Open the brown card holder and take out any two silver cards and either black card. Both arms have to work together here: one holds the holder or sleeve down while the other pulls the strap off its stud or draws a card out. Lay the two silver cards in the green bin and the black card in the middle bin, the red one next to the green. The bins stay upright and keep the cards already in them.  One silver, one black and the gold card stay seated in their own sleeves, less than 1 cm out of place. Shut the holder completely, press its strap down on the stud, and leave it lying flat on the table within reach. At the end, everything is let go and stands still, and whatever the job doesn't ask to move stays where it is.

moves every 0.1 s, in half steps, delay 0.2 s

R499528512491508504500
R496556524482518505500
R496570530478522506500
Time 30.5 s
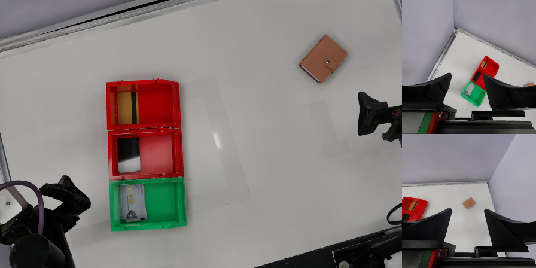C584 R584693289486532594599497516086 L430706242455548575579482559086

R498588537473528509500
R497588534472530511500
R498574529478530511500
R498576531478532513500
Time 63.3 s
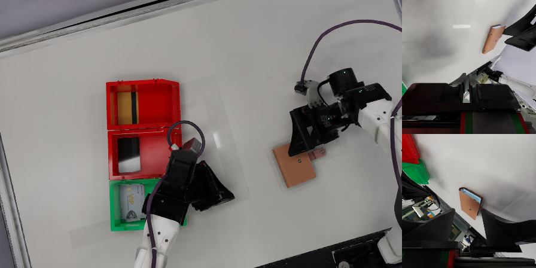C584 R561782267441578477572563529070 L520774238564575517566435538008

R484512490496504499500 L514396547538504473500
R486512490496504499500 L513404543535502476500
R489510493496504499500 L515420537530504481500
R495510495496506499500 L515442529523504485500
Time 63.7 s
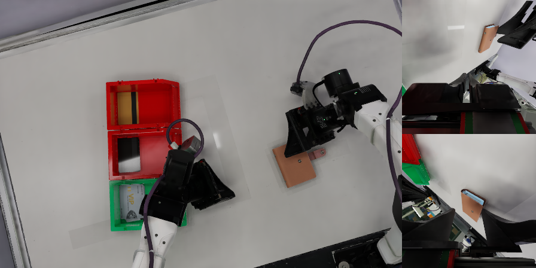C584 R559782267441578477572563529070 L520769240567571520563431534008

R497510495496506499500 L511468520515502492500
R499510496496506499500 L506492510505500497500
R499510496
R499508496 L498506499
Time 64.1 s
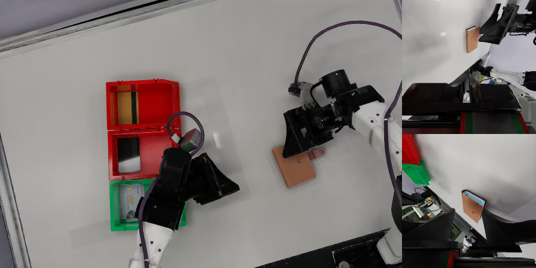C584 R558782266441578477572563529070 L522760244573563527558422524008

R499506496 L499506498
L499506498
L499506498
L498506499
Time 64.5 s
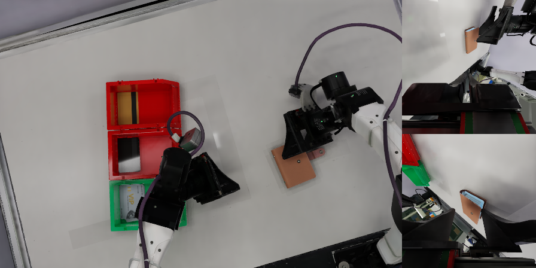C584 R558783266441578477573563526070 L522760244573562527558422523008

L498506499
L498506499
L499506498
L498506499
R498484499 L498506499
R497468497 L498506499
R491452487 L499506498
R483438477 L499504498
R464430463 L499504498
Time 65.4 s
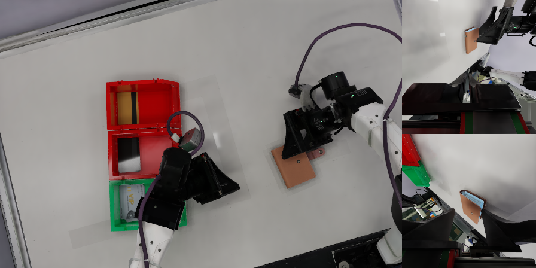C584 R558783265442578476573563526070 L522760244573563527558422524008

R449432453
R458452457
R454474454494504498491
R452492456494506498491
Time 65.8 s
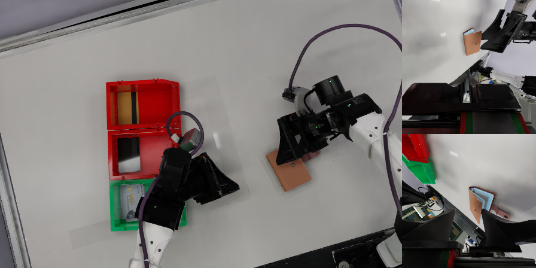C584 R551774261441578478572563529070 L522761244573563527558422525008

R439512457497506497483
R429522462500504500489
R449518482502506501492
R461528498504508499494
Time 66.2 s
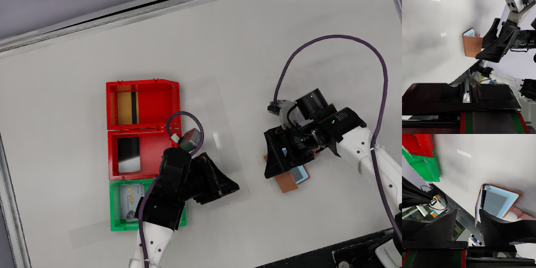C584 R543773252442577474572564527055 L522761244573563527558423525008

R469534506504510499494
R472542505505508497500
R481540503503506497500
R490544508502506494485
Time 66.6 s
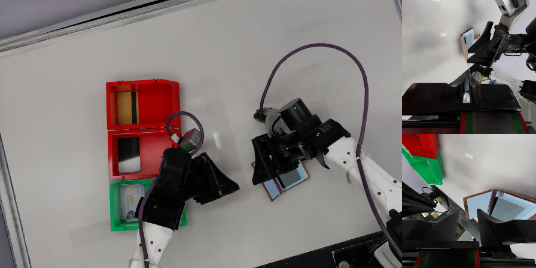C584 R536776249440576475571565527046 L522761244573563527558423525008

R501546513502506494485
R505548512502506492489
R506546510502504492500
R506542510504504493500
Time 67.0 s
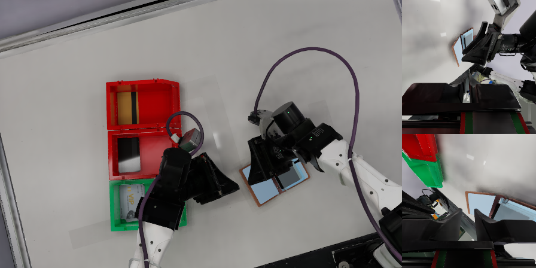C584 R533780249439576475571565526031 L522761244573563527558423525008

R506540510504502493500
R508542508504502493500
R508540508502502492500
R509534506502502492500
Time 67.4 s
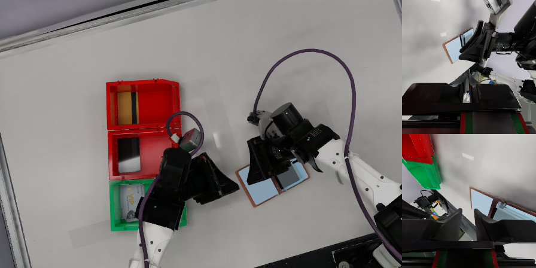C584 R532782249439576476571566526031 L522761244573563527558423525008

R509528506502502492500
R509524506504502493500
R511524507504502493500
R511524505502502492500
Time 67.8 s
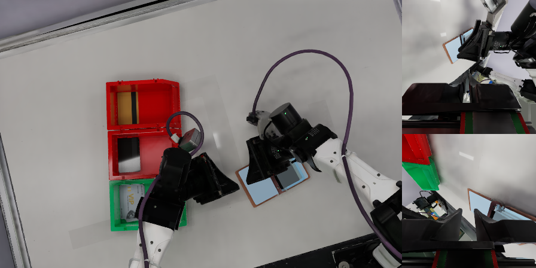C584 R532784249439576475571565526031 L522761244573563527558423525008

R509520505502502494500
R507514504
R505508503
R503502505
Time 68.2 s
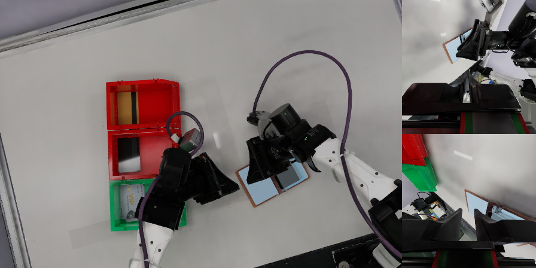C584 R533787249441577476573564526031 L522761244573563527558423525008

hold
hold
hold
R521480508502500494492
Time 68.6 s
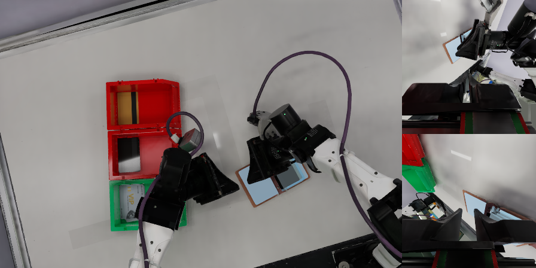C584 R533787249441578477573563526031 L522761244573563527558423525008

R543460516505500491492
R562442523506500487494
R575430535510498486492
R580426540514496487492
R583432537514494487494
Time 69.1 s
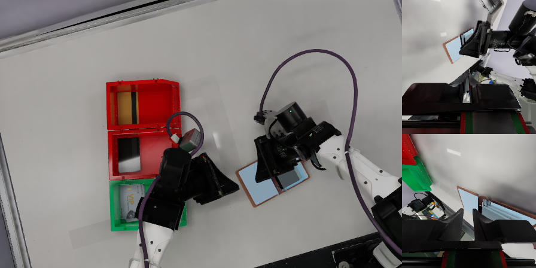C584 R539786251446580476577559524022 L522761244573563527558423525008

R592458529510494484493 L515514506
R594478528509494484493 L530526512
R594488528510492484500 L542540520
R589504530510492484492 L550548524
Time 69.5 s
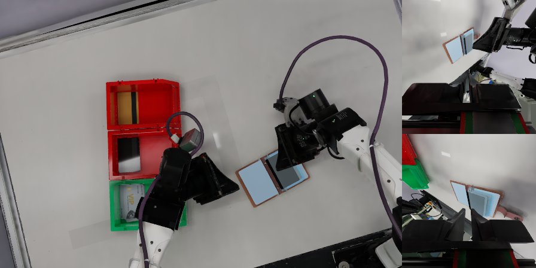C584 R553781258452585480582552526008 L522761244573563527558423525008

R583518531512492485493 L551546526
R579530530510492484500 L549540532506496500500
R557524518508492488500 L552540537509496498500
R536518506503492490500 L554538537509496498500
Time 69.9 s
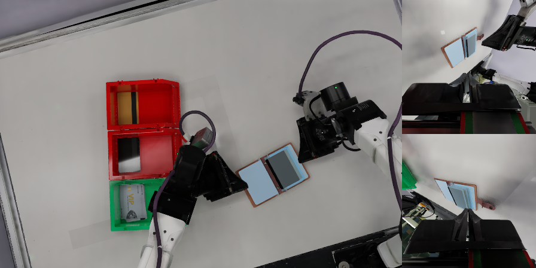C584 R566783263458589485585545528000 L529770245572565524559424526008

R517508498502492494500 L552532539509496498500
R509502496501494498500 L540514536509496498500
R507500496 L535502539511496497500
R505500495 L532494542514496495500
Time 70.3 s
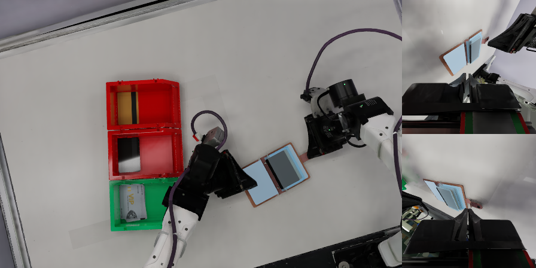C584 R570785264461591485586542530000 L535778246572566523560425528009

R503500495 L533498540512496495500
R503500495 L532502534509498496500
R502498494 L531500531509498498500
R502498494 L529496531509498498500
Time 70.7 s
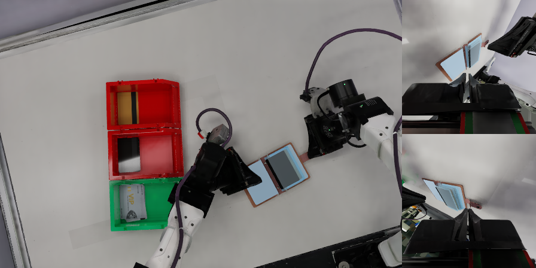C584 R570785264461591485585541532000 L538780248572565524559424527009

R501498496 L529494531511498497500
L527496530509498496500
L524496527509498496500
L520492526509498498500
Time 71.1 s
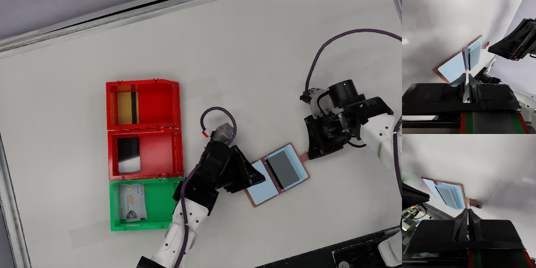C584 R570785263462591484585541532000 L541782249572565524560424527009

L517488523509498498500
L517486523509498496500
L515486523509498496500
L515486523509498496500
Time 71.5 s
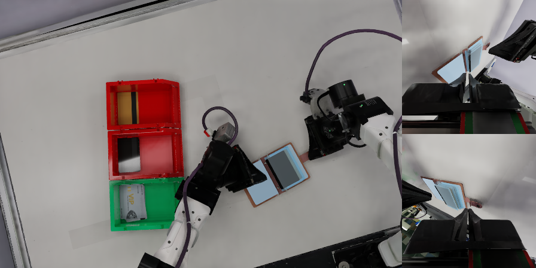C584 R570785263462591484585541532000 L541783249572565525560424527009

L513488520507498498500
L509492513
L503498505
hold
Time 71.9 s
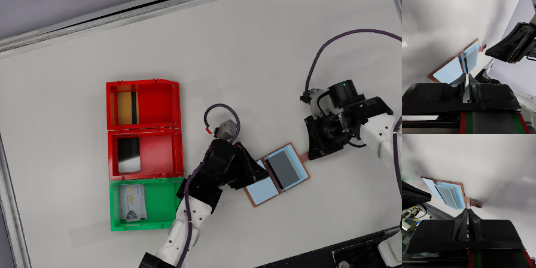C584 R570785263462591484585541532000 L543781252572563527558423525009

L499504498
L499504498
L499504498
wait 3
R484508498502492501500
R472516495502484501500
R465522493502480501500
R464520496504478501500
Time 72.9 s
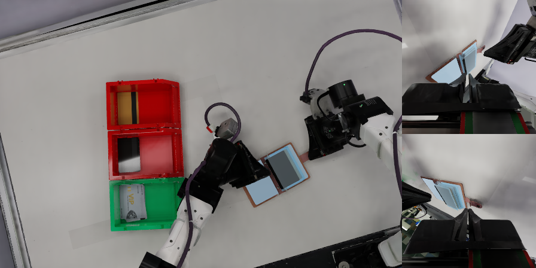C584 R570786263462591483585541532000 L543781253572563528558423525009

R473512501506482502500
R485512508508488502500
R491514510508494502500
R494518509506494502500
